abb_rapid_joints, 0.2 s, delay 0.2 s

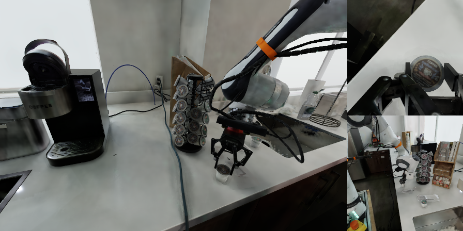R joints 12 19 -6 -134 44 134 33, 444 126 51, -20 45 -87, 90 43 1, 50. Camera 266 485 412, 74 -53 -41, -57 -82 4
MoveAbsJ [11.8,18.8,-6.5,-134.1,43.9,134.1,32.9], vmax, fine, tool0;
g_MoveTo 49.6;

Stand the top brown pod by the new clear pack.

MoveAbsJ [10.6,18.8,-5.4,-134.3,46.1,134.1,31.0], vmax, fine, tool0;
g_MoveTo 9.5;
